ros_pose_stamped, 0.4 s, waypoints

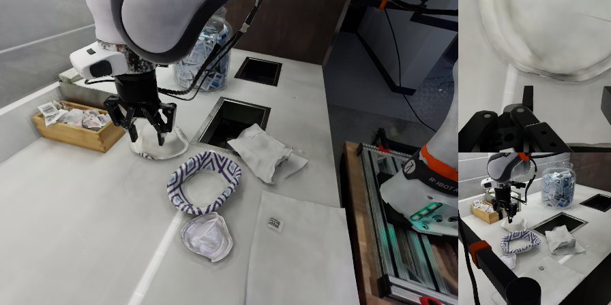R 651 174 62, -1 0 -100, -97 -24 1, 59. Camera 380 499 396, 17 -72 -67, -94 -32 10
pose: {position: {x: 0.6514, y: 0.1740, z: 0.0625}, orientation: {x: 0.787, y: -0.618, z: -0.001, w: 0.004}}
gripper: {position: 0.0586}

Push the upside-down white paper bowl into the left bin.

pose: {position: {x: 0.6503, y: 0.1714, z: 0.0351}, orientation: {x: 0.774, y: -0.633, z: -0.001, w: 0.003}}
